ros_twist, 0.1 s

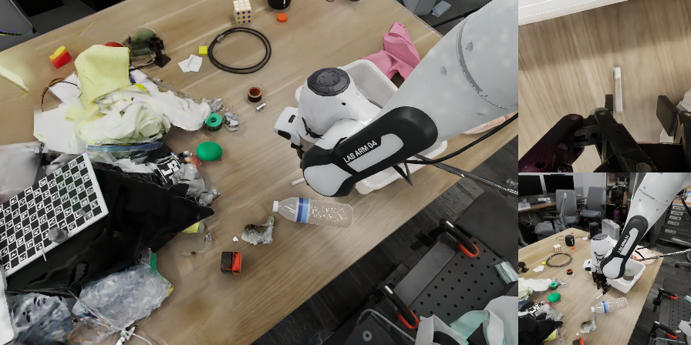R 529 75 64, -2 -1 -100, -93 37 2, 42. Camera 310 406 826, 35 -28 -89, -62 -78 0

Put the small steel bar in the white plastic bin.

twist: {linear: {x: 0.001, y: 0.003, z: -0.033}, angular: {x: 0.00, y: 0.00, z: 0.17}}
gripper: {position: 0.042}
